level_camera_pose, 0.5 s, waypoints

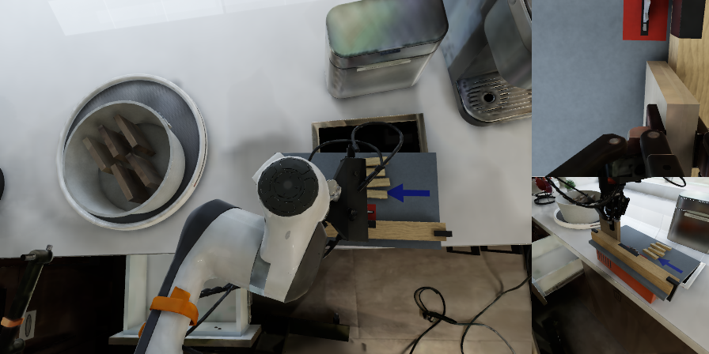R -21 712 56, 4 100 -1, -4 -1 -100, 17. Camera 881, -16 97 18, 99 16 0
R495678264504600499496499400017

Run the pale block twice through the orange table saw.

R495679264502600499497499400004
